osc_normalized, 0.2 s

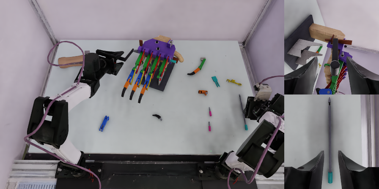R 272 -466 55, 71 -4 -71, -5 -100 1, 25. L 468 144 203, 89 -35 -30, 28 -10 95, 54. Camera -174 18 958, 51 2 -86, 2 -100 -1

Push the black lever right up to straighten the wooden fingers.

[0.000, 0.000, 0.000, 0.000, 0.000, 0.000, 0.39, -0.004, 0.000, -0.004, 0.000, 0.000, 0.000, -0.25]
